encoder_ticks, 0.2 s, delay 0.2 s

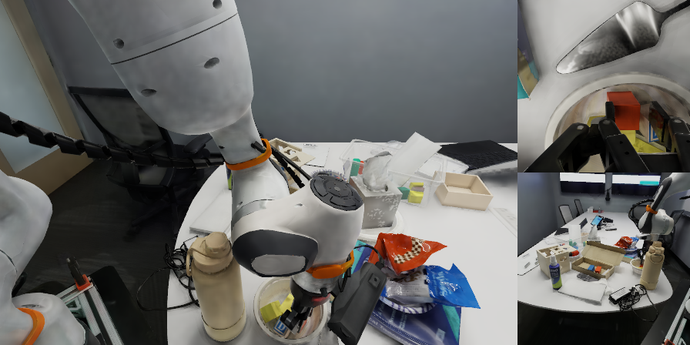R joints -32 11 4 -152 13 161 -135, 364 -188 52, 0 8 -100, -100 -7 0, 38. Camera 113 -340 587, 58 62 -53, 72 -70 -3
1688,2176,2096,324,2195,3876,516,38

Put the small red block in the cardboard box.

1688,2199,2100,336,2196,3880,517,38
